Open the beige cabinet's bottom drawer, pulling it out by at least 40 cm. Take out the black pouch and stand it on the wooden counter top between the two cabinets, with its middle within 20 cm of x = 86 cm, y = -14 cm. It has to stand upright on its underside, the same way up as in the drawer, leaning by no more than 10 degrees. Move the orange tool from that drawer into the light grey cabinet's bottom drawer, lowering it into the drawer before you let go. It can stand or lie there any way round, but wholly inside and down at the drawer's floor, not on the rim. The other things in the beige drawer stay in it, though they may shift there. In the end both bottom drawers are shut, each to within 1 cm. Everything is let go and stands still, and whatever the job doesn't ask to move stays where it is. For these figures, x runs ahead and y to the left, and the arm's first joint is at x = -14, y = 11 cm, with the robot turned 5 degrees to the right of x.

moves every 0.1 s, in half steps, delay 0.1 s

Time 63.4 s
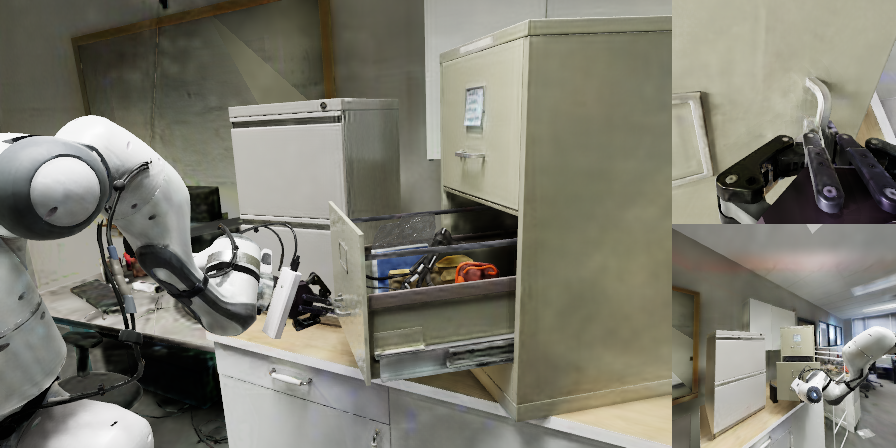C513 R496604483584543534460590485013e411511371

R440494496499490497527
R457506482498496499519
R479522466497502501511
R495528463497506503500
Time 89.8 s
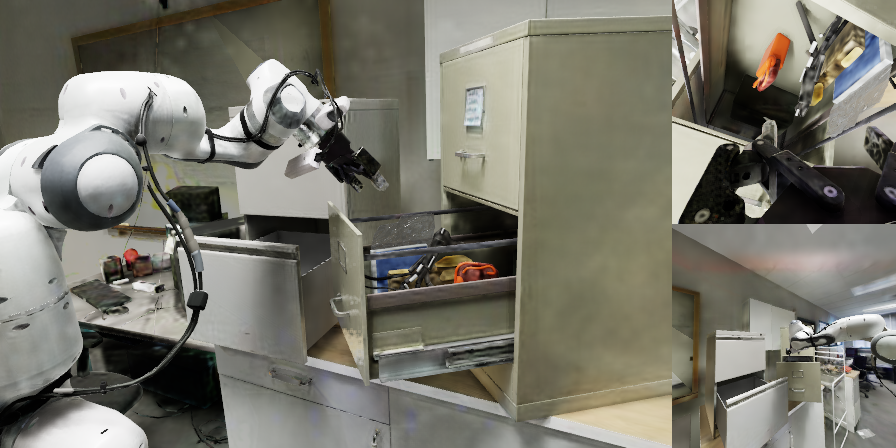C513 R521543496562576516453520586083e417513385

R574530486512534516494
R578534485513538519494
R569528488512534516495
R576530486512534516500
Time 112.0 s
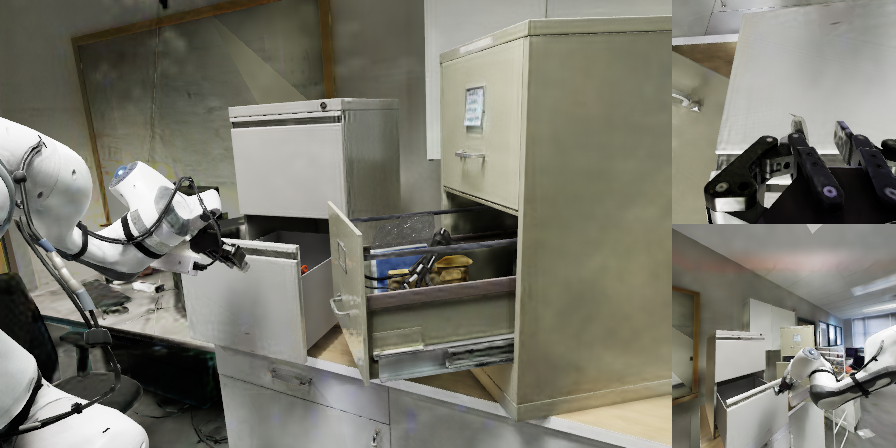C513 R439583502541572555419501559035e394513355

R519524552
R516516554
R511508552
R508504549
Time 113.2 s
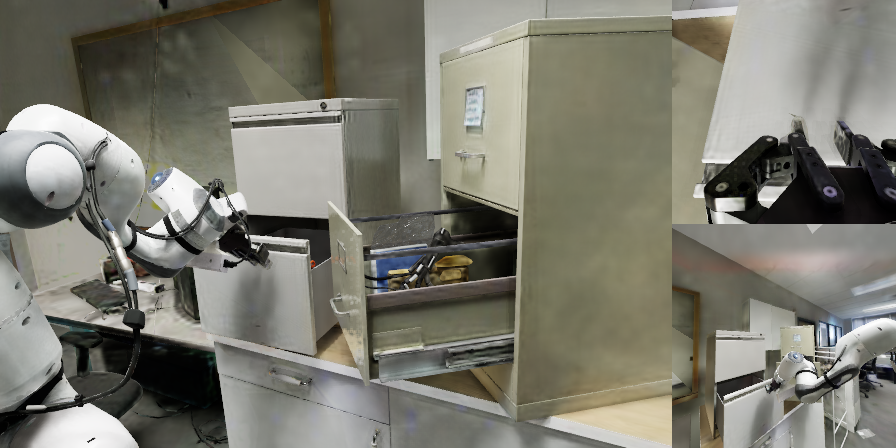C513 R450587521542572556419502559035e402511376

R534500597
R535500595
R539500601
R542500606
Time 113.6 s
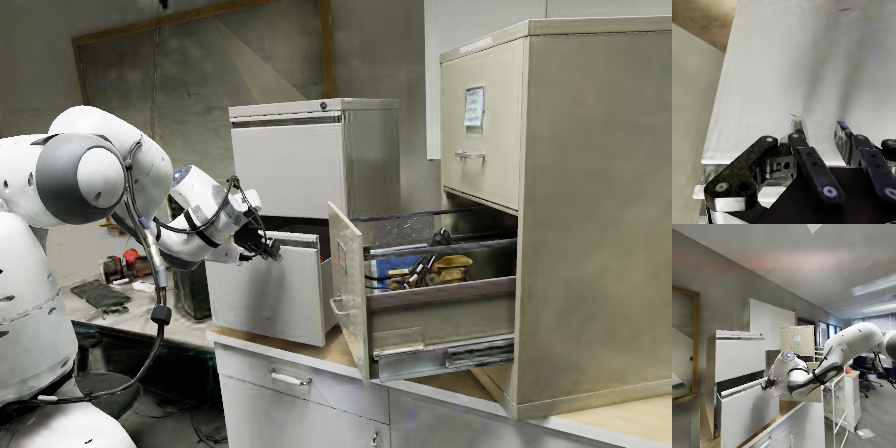C513 R455587531542572556419501558035e409512386

R544500611
R535500593
R537500596
R539500596
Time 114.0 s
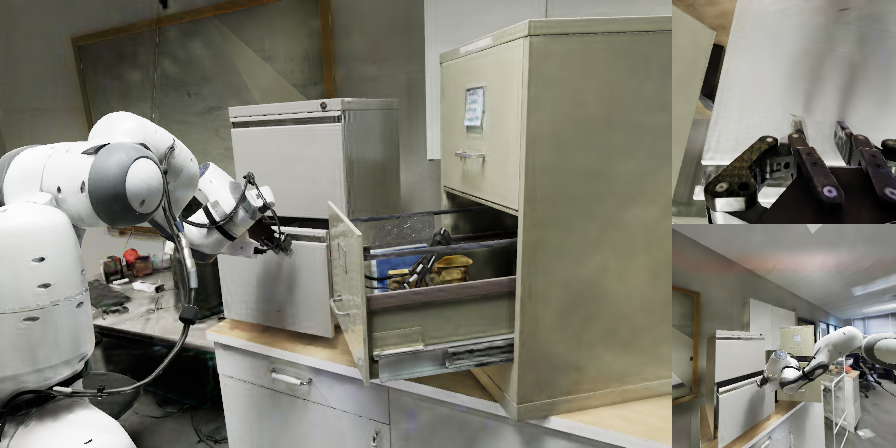C513 R461588543542572556419501559035e416516396

R539498596
R542498599
R542498599
R533498582
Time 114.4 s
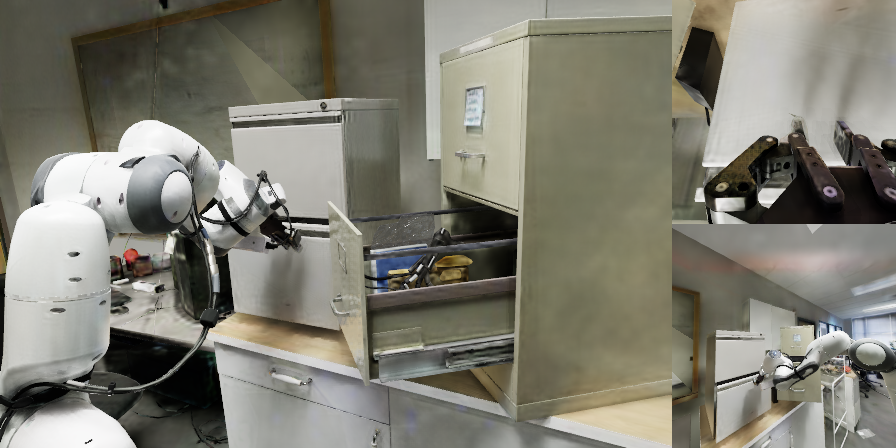C513 R467588554541572556420500560035e422520405

R530498577
R526498569
R518496556
R511496545
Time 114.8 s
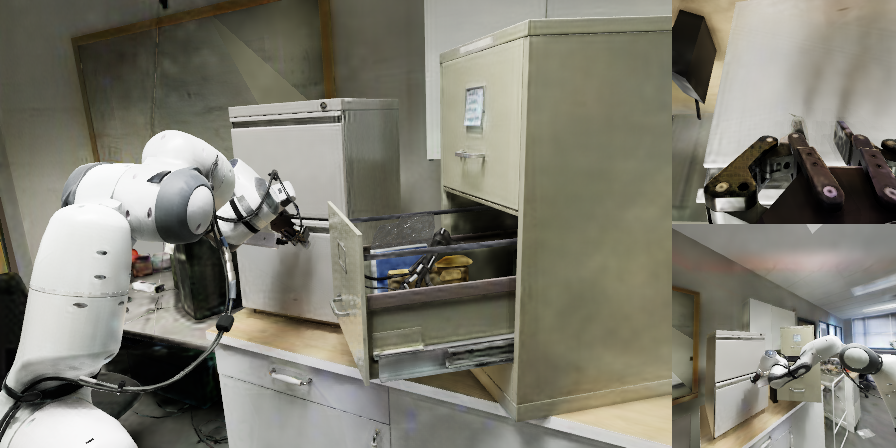C513 R471588562541572556420499560035e426525412

R507496536
R506496535
R507496536
R507496536
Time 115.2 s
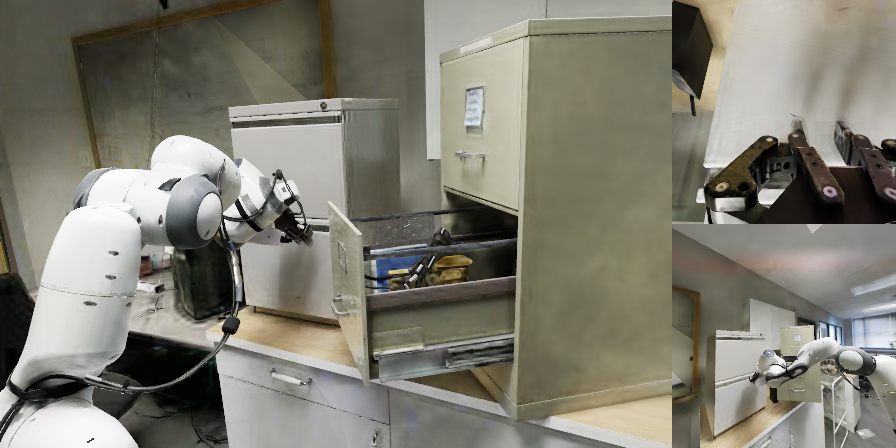C513 R473588566541572556420499560035e428528415

R507496536
R506496535
R506496533
R506496533
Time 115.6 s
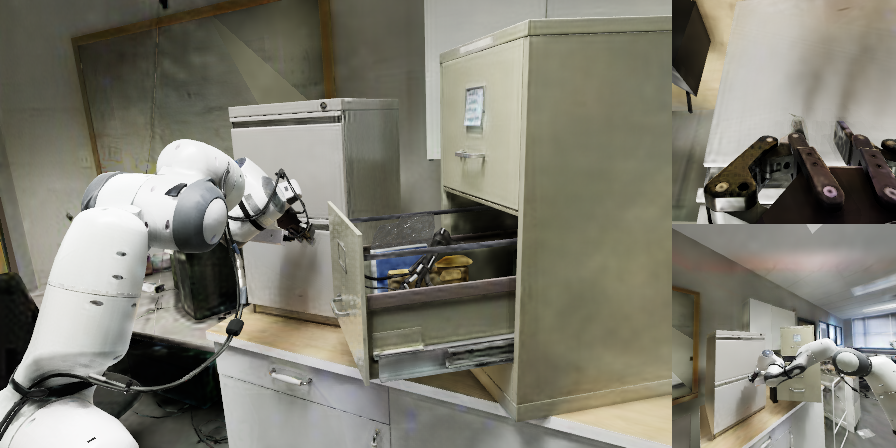C513 R475588568541572556420500560035e429530417

R505496531
R504496528
R504496528
R504498528
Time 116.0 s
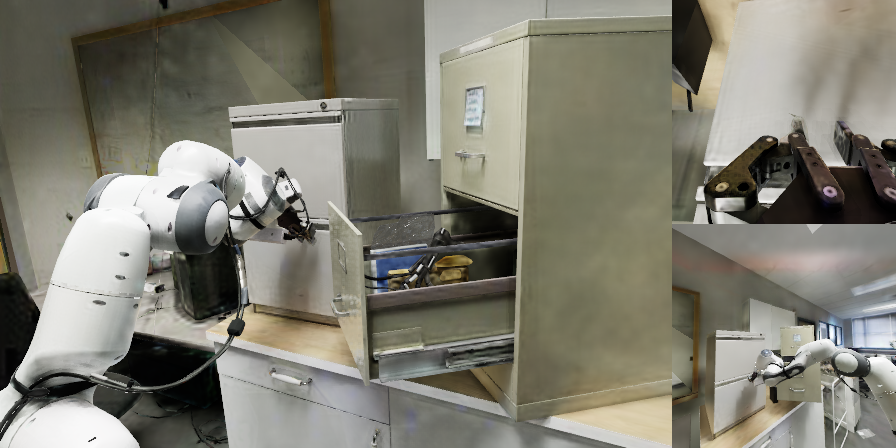C513 R475588569542572555420501560035e429530418

R504498528504496499500
R504498528504496499500
R504498528506498500500
R504498528506498500500
R504498528506498500500
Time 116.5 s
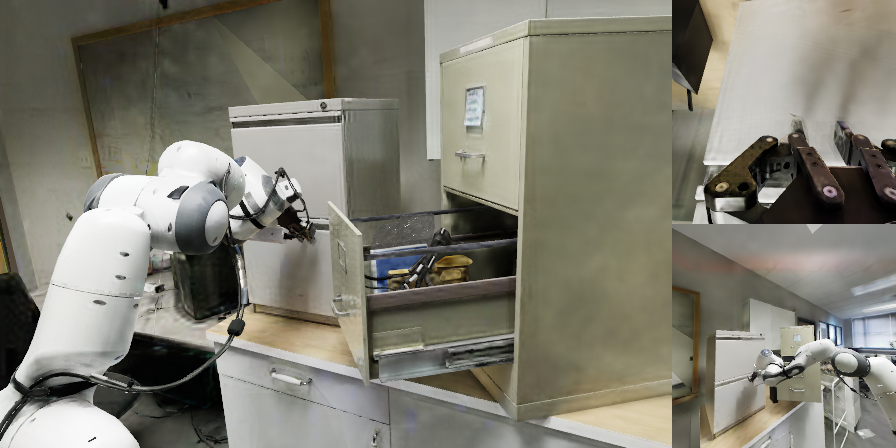C513 R475588569542572555420502560035e429530418

R504498528506498500500
R504498528506498500500
R504498528506498500500
R504498528506498500500
R504498528506498500500
R491490503506498500500
R476482478506498500500
R463476452506498500500
R462476448506498500500
R459474424504502499500
R457474404504506501500
R457474392504508501500
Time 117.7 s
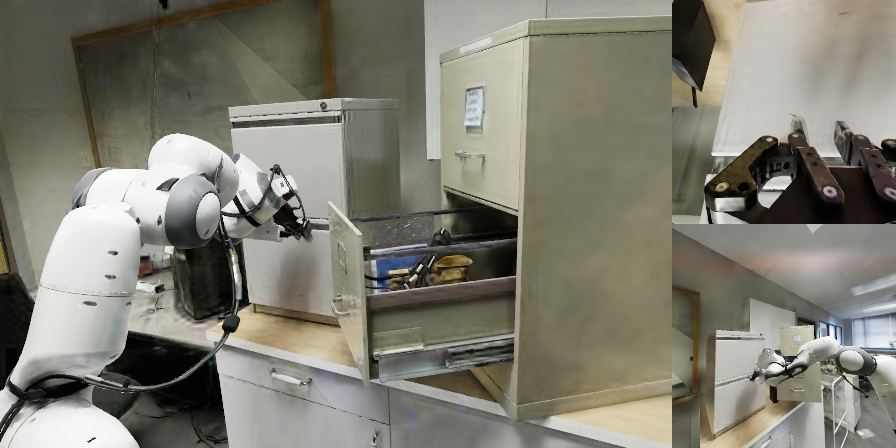C513 R473585565543571556420502559035e427526414

R467472380506514500500
R479472374506518500500
R489472370507522498500
R491482398505518497500
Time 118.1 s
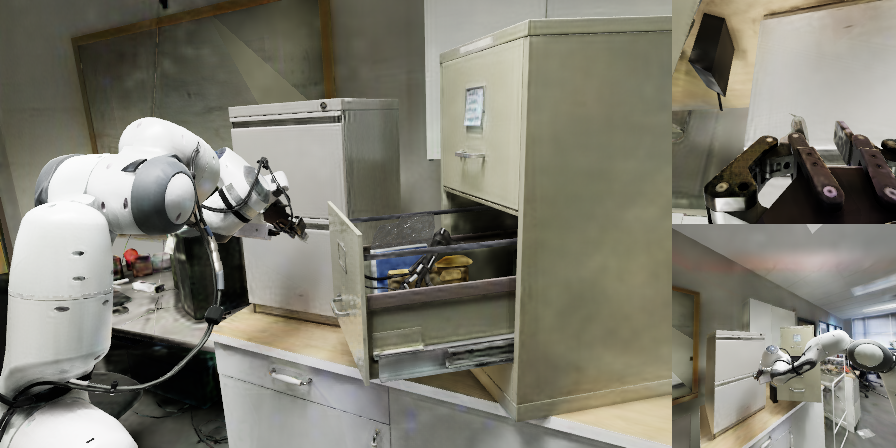C513 R471580552547571553424501565035e421520404

R494484400505520497500
R497484396503522497500
R504480388504526495500
R501484406504520495500
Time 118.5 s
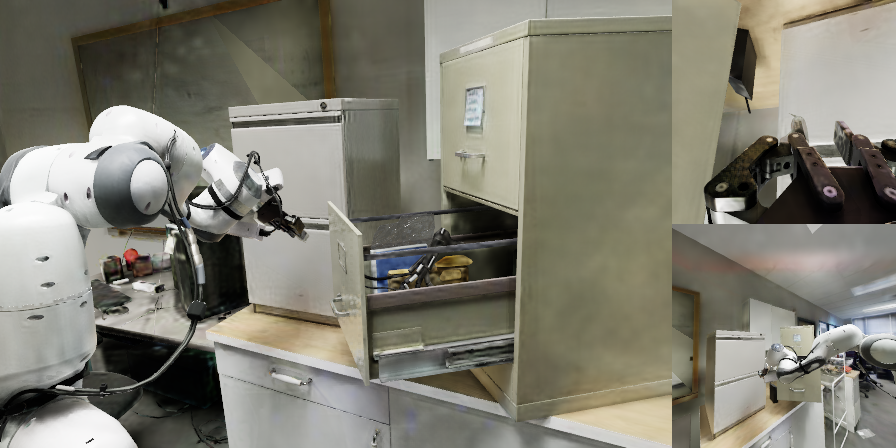C513 R472576541552570549431500572035e416515395

R502480402504522495500
R504480396504524495500
R506478389504526493500
R502482408504520493500
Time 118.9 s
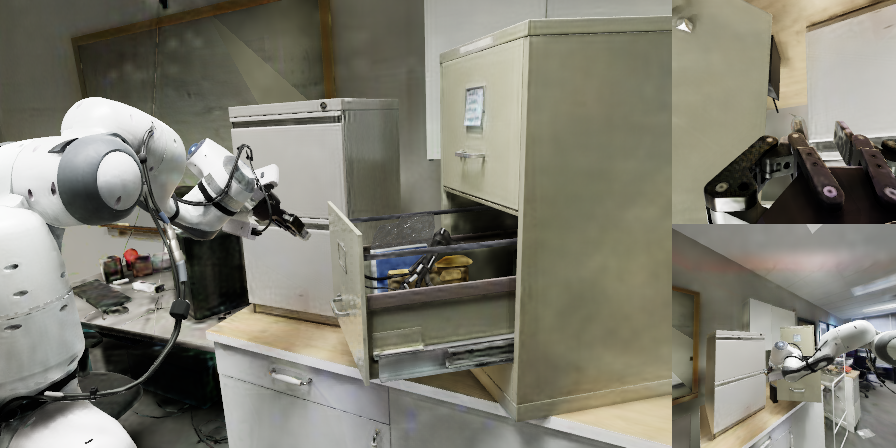C513 R475573529558569543439500580035e411513388

R501482404504522493500
R505482399504524493500
R507478391504526493500
R503482411504520493500
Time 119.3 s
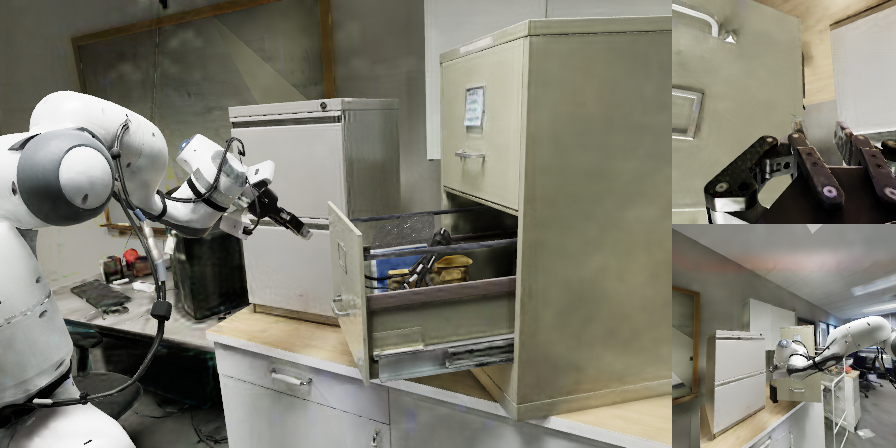C513 R477569518563568537449501586035e406512380

R504482409504520493500
R506482403504522493500
R511480394506526494500
R506486416506520496500
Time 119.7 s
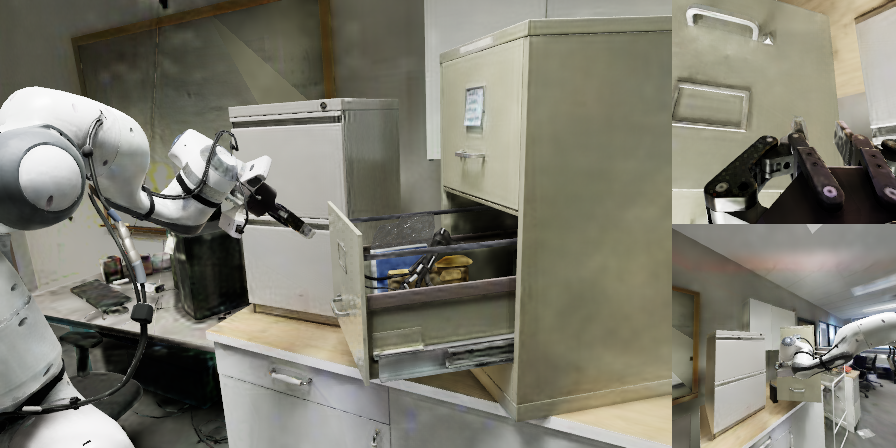C513 R480565506568566530459501591035e401511374

R517490419506514496500
R531494422503510497500
R538496426503508497500
R549500446
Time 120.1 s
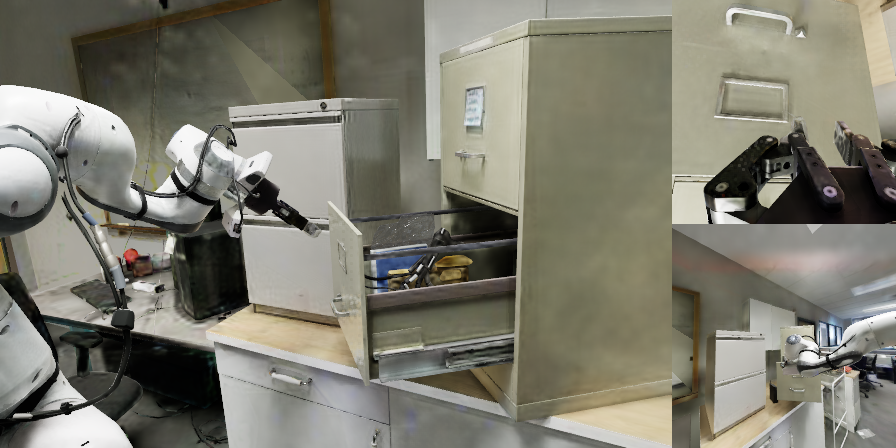C513 R485562496572565525466501594035e398511369

R554504469
R548506488503494499500
R540508500503492499500
R532510510501492498500
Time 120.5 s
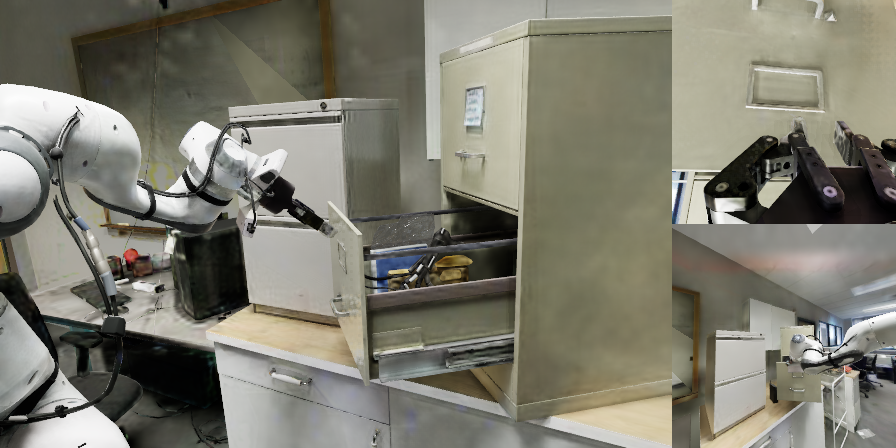C513 R494561490572565523470500595035e398511367

R527508515501494498500
R536506518501494498500
R550506520501494498500
R572506523501494498500
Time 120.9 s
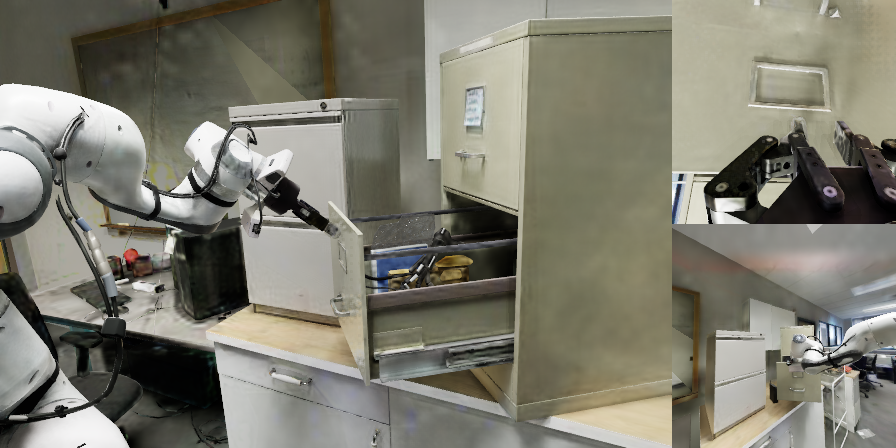C513 R496561490572565523469500595035e399511368

R590506527501494496500
R610506531501494496500
R624506531501494496500
R608506530501494496500
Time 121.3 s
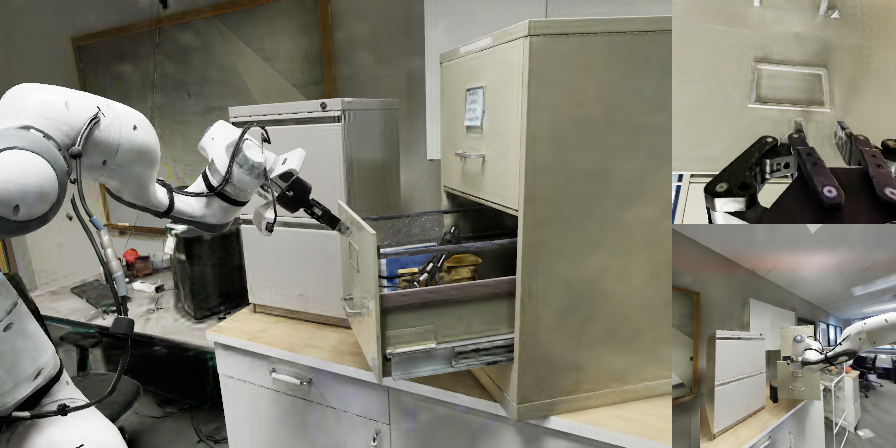C513 R504561491572566524469500595035e402511371

R612506530499494496500
R614506530499494496500
R610506529499494496500
R616506531501494496500
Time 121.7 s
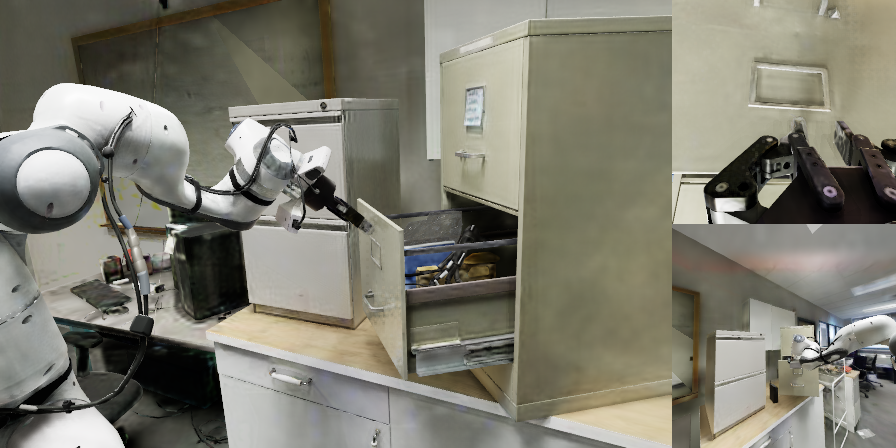C513 R516561493572566523469500595035e409511377

R622506531501494496500
R628506533501494496500
R609506528501494496500
R612506530501494496500
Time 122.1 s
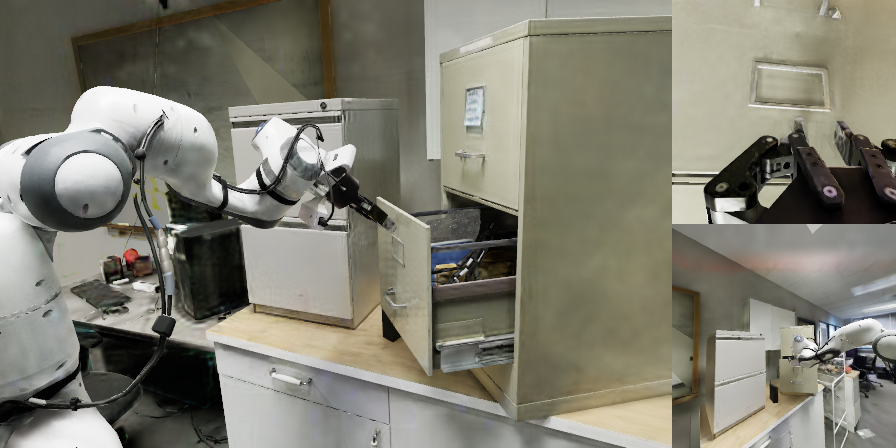C513 R529562495572566524469500595035e416512383

R614506530501494496500
R620506532501494496500
R602506528501496496500
R609506528504496495500
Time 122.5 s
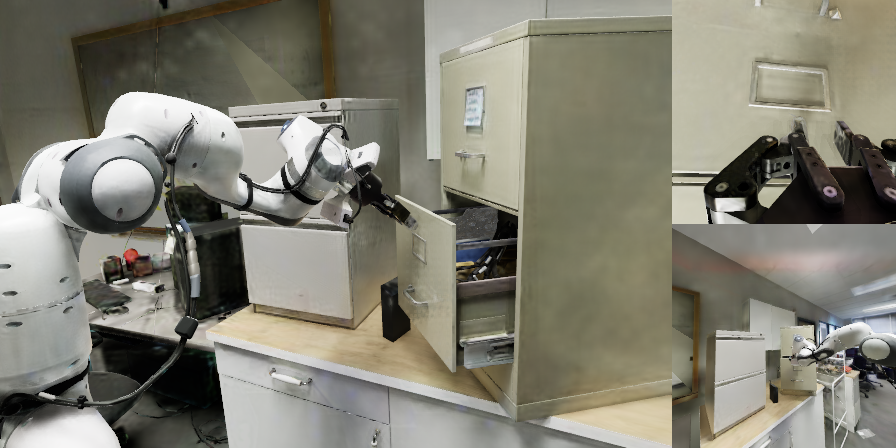C513 R541562497572566523469500595035e423515389

R614506530504494495500
R610506529503494497500
R614506530501494496500
R614506530502494494500
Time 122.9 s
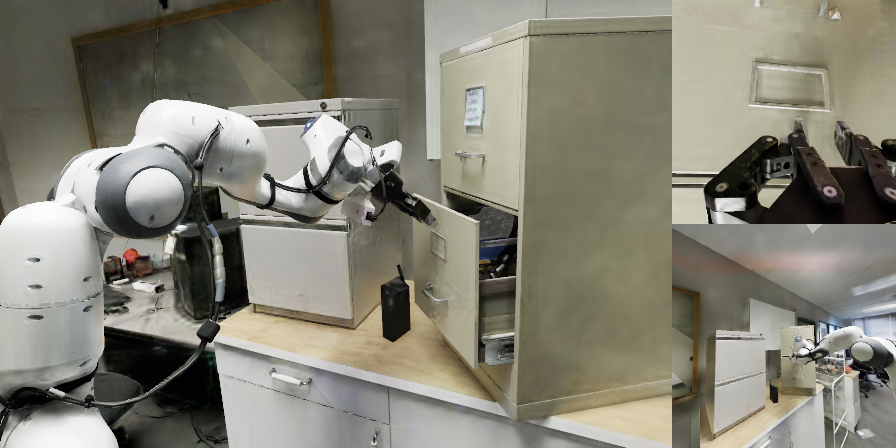C513 R552562499571566524469500595035e430518394

R595506526502496494500
R588506526502496494500
R579506523502496494500
R567506521501496496500
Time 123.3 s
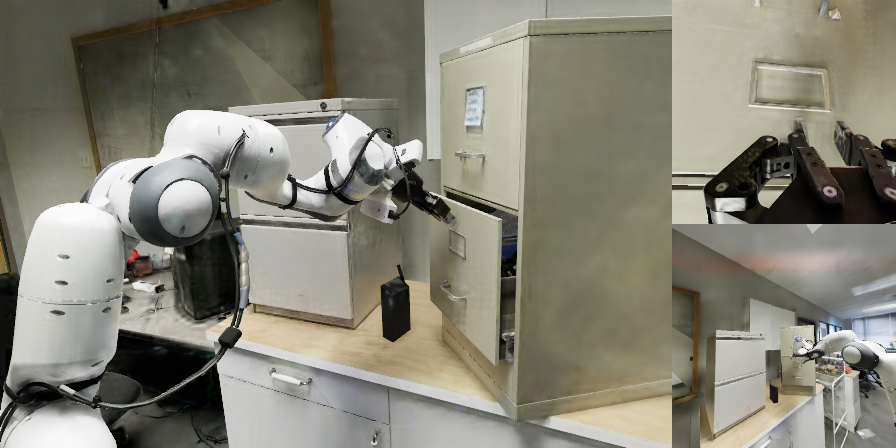C513 R562562501571566524468500595035e437522398

R551504518501496496500
R537504516
R535504515
R537504516
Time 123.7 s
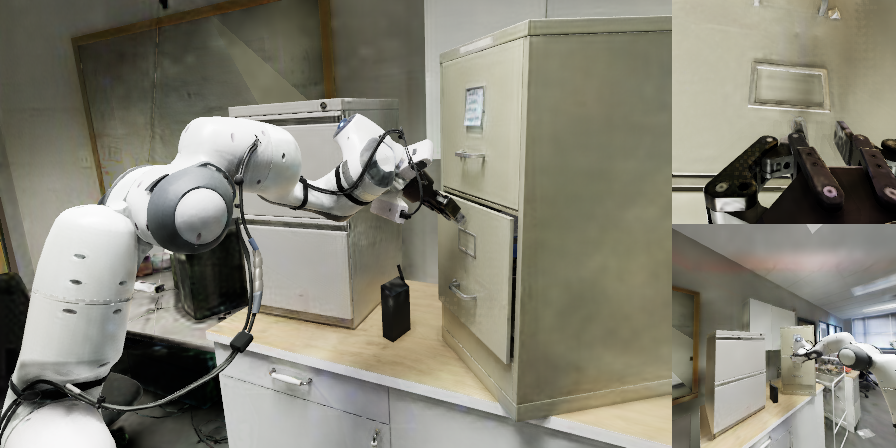C513 R567562502572565524468500595035e441525401

R539504515
R541504515
R541504515501496496500
R541504515501496496500
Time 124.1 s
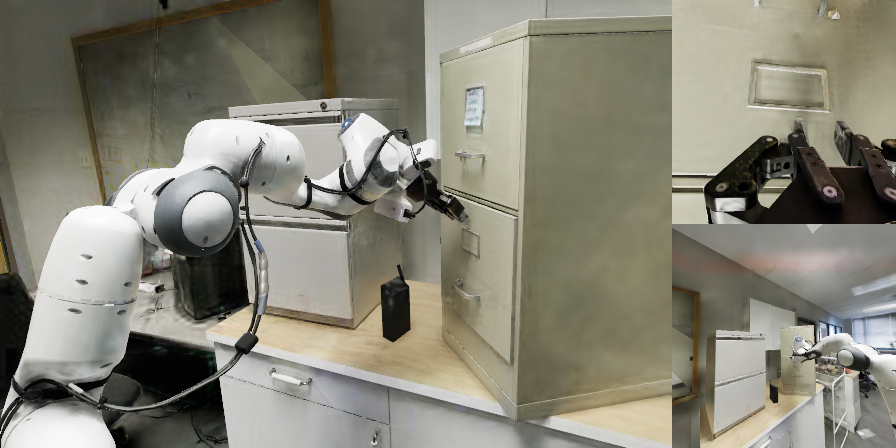C513 R570562502571566524468500595035e442526402

R541504515
R537504514
R533504515
R500500500500500500500
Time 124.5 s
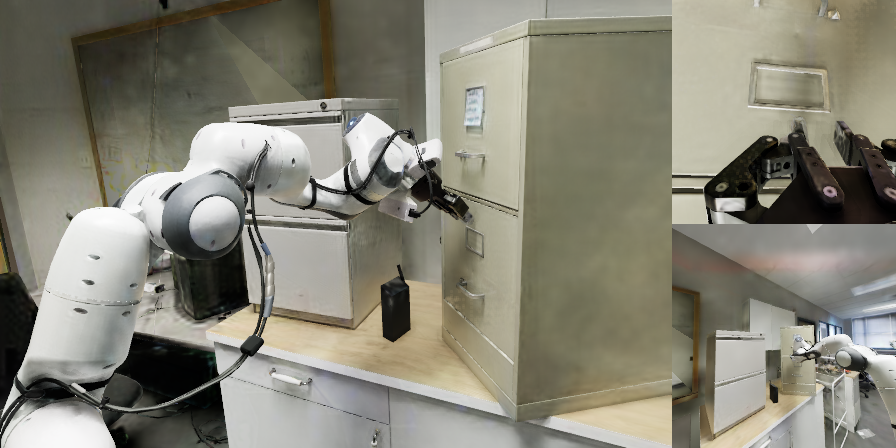C513 R572562503571566524468500595035e444528403

hold
hold
hold
R470496495500500500514
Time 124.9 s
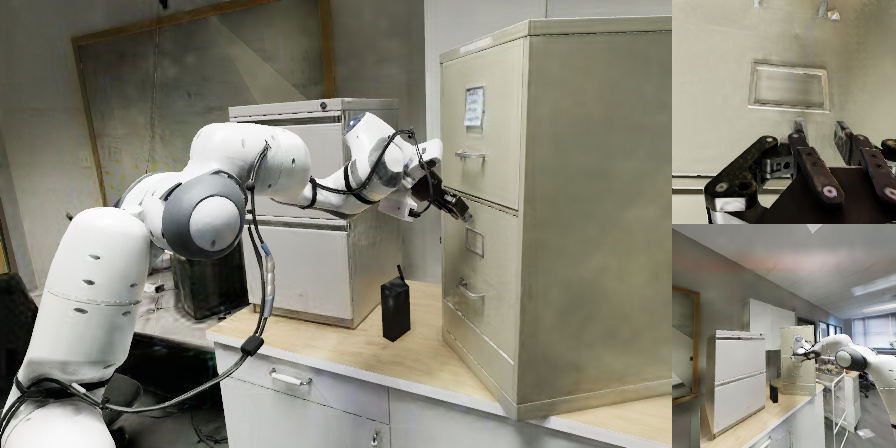C513 R572562503571566524468500595035e444528403

R441492487500500500514
R425490484500500500512
R400488477500500500516
R388486470501502498513
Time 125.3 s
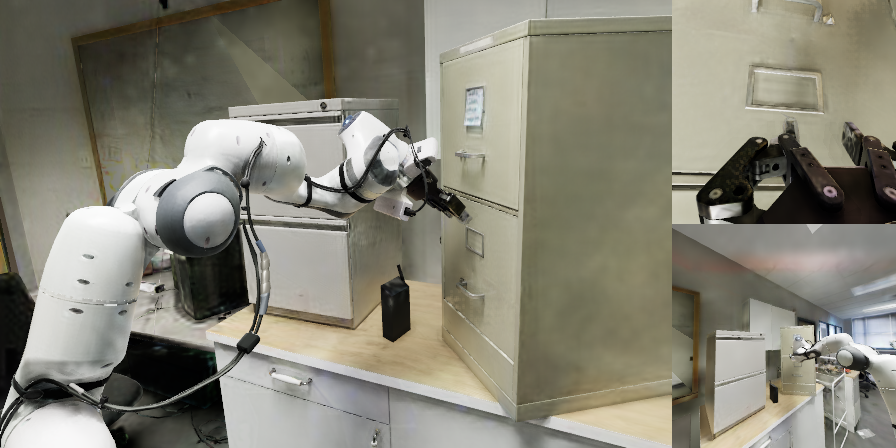C513 R568561503571566524468500595050e441526401

R389490467501502498511
R386494463500502500515
R386496462500502500513
R393498461500502500512
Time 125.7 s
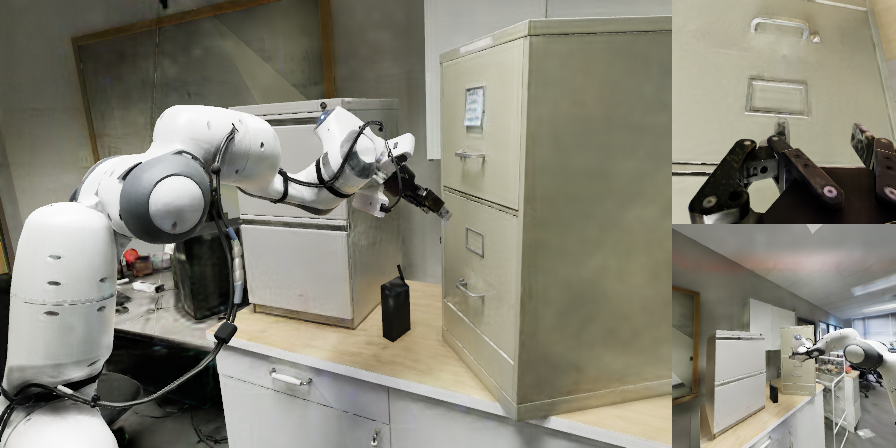C513 R556558501571566524467500595068e433520396

R416502467
R424502469501502498513
R433504474501502498513
R436504477501502498511
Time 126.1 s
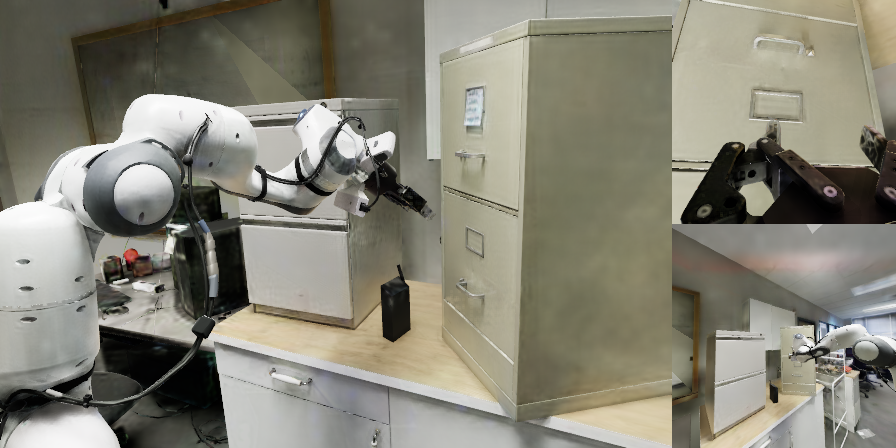C513 R546557498571566524467500595082e426516391

R438504482
R444502484
R448502485
R452502485
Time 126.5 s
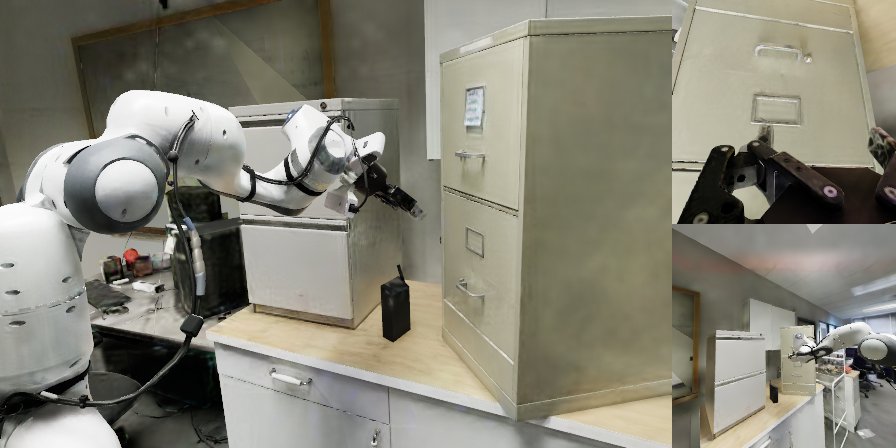C513 R541557497571566524467500595088e423515388

R454502485
R454502485
R457502489
R464504488
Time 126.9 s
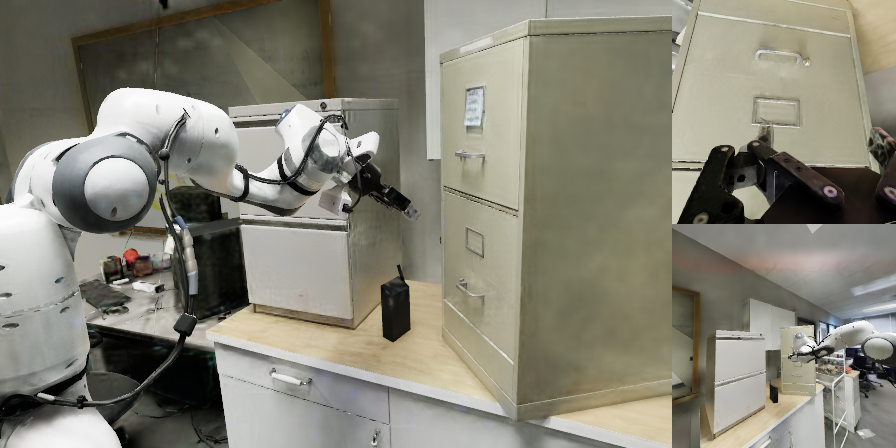C513 R538556496571566524467500595088e421514387

R470504490
R473504491
R475504492
R475504494
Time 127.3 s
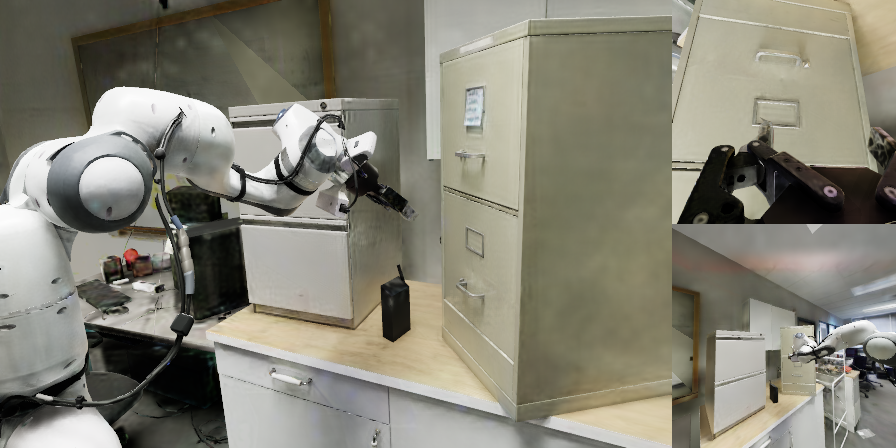C513 R537556496571566524468500595088e420514386

R477502495
R483500495
R493500496
hold
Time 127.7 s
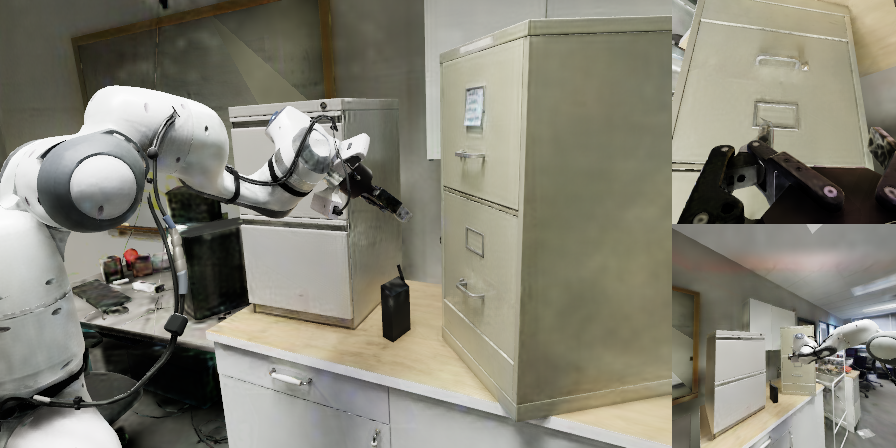C513 R534557495572566524468500595088e418513385

hold
R506502502
R506500502
R505500504
R505500504
R505500504
R505500504
R505500504
R505500504
R505500504
R505500504
R505498504
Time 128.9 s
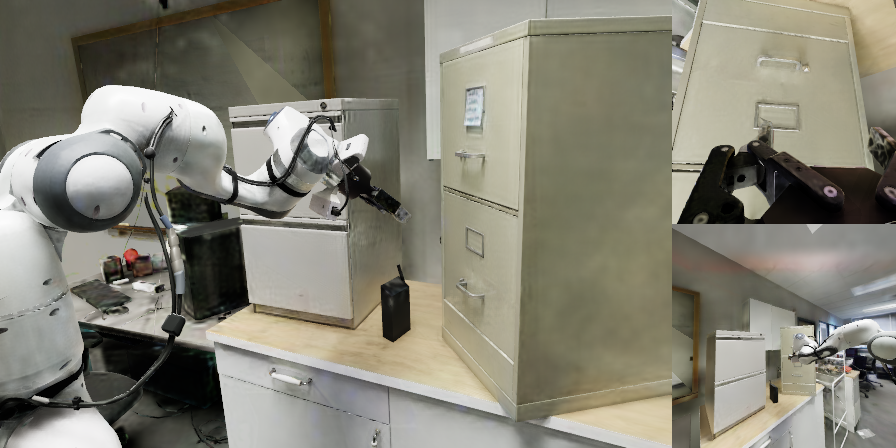C513 R533557495571566524468500595088e418513384

R504498501
R504496501
R502498501
R501498503
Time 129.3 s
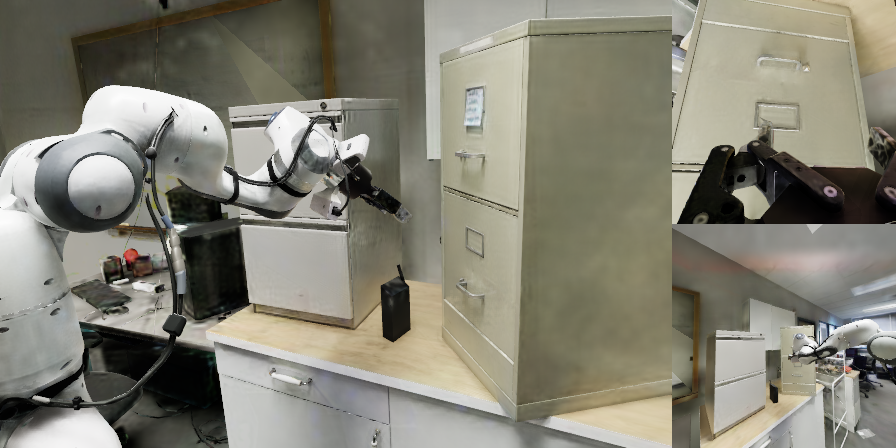C513 R534557495572566524468500595088e418513384

hold
hold
hold
hold
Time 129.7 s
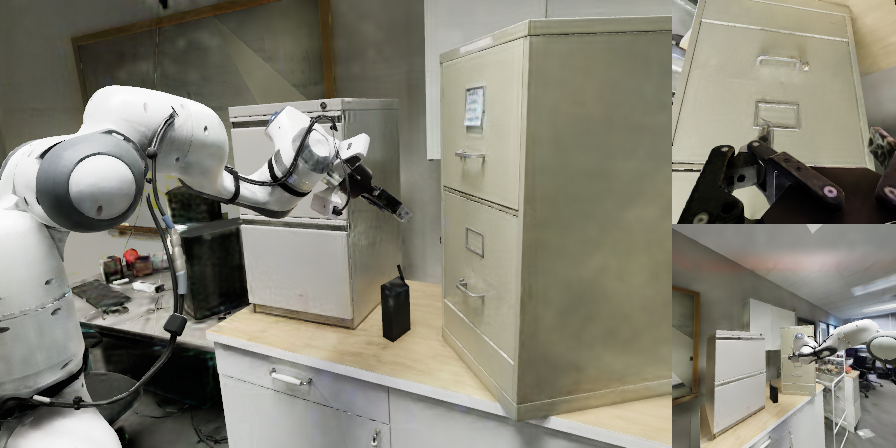C513 R534557495572566524468500595088e418513384

done
